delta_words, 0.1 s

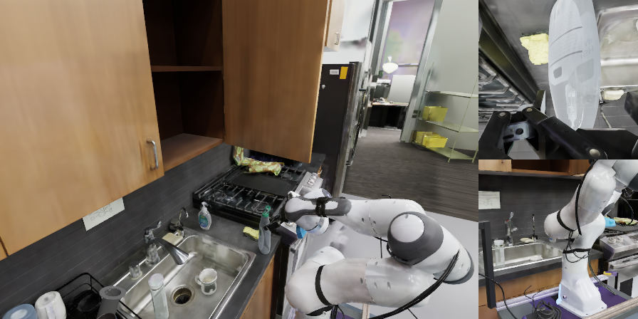R 143 704 948, -61 69 39, -56 -3 -83, 89. Camera 877, 0 36 93, 100 0 0

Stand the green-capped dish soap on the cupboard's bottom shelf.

R left 11 down 29 away 19 tipaway 1 ccw 2 tipright 2
